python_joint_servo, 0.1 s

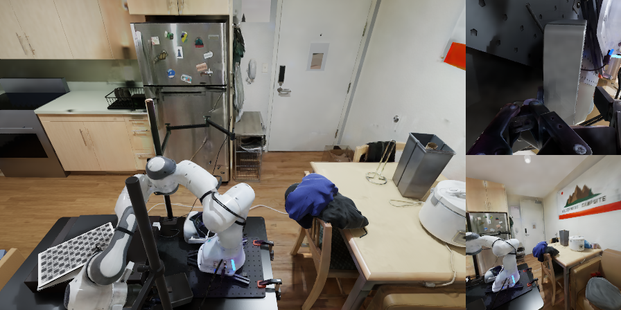R joints 139 78 72 -119 -45 79 -43, -180 263 42, 28 -75 -60, 25 -54 80, 61. Camera -669 11 1017, 84 -3 -54, -3 -100 0
arm.servo_j([2.428, 1.359, 1.249, -2.078, -0.784, 1.371, -0.747])
arm.gripper.move(0.061)

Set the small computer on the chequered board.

arm.servo_j([2.191, 1.316, 1.371, -2.353, -0.858, 1.502, -0.695])
